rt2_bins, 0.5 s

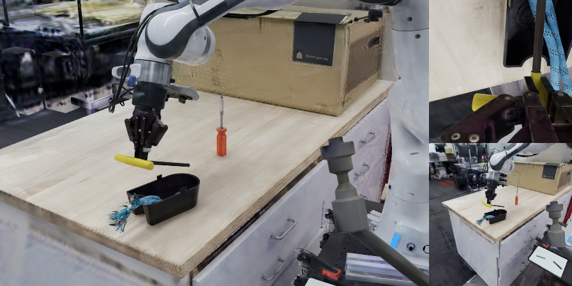R 563 269 142, -4 36 -93, -95 28 14, 10. Camera -87 1115 620, 44 -81 -39, -88 -48 0

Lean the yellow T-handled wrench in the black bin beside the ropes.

0 137 146 126 139 129 126 255
